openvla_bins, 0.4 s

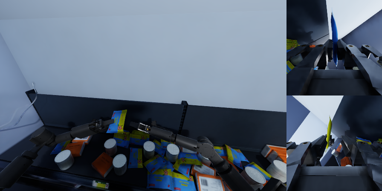R -48 162 533, -90 -17 41, 31 43 85, 37. L -174 151 547, 96 -29 4, -15 -59 -80, 8. Base. Camera 653, 1 -90 -44

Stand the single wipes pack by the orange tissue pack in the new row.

118 132 117 114 125 163 142 128 128 128 128 128 128 8 128 128 128
